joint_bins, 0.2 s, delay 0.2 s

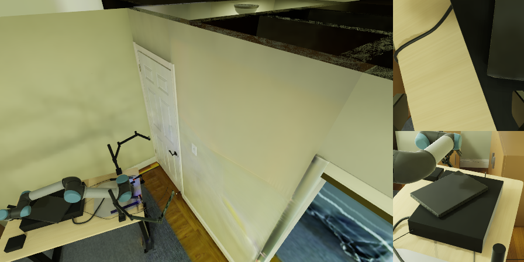R joints -173 -31 39 -112 -119 112, 893 131 73, 28 -45 -85, -89 23 -40, 85. Camera -422 1311 1686, -20 -75 -63, -97 26 0

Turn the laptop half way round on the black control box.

128 128 129 127 128 128 255
